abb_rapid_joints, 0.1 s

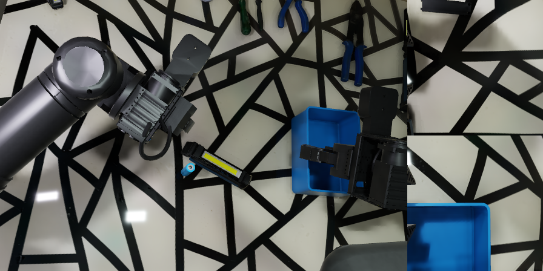R joints -33 -72 60 -149 -127 9 -84, 288 -201 126, 30 -3 -95, -10 -99 0, 42. L joints -41 41 -45 -111 134 77 82, 372 93 105, 22 -17 -96, -60 -80 1, 41. Camera 150 204 853, 23 -22 -95, -5 -97 22
T_ROB_R: MoveAbsJ [-32.8,-71.9,59.6,-148.7,-126.5,8.6,-84.1], vmax, fine, tool0;
T_ROB_R: g_MoveTo 41.8;
T_ROB_L: MoveAbsJ [-41.4,41.0,-45.4,-110.6,134.4,76.6,82.0], vmax, fine, tool0;
T_ROB_L: g_MoveTo 40.9;

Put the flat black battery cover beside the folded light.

T_ROB_R: g_MoveTo 42.4;
T_ROB_L: MoveAbsJ [-55.2,37.7,-56.1,-94.3,139.3,81.0,80.6], vmax, fine, tool0;
T_ROB_L: g_MoveTo 39.5;
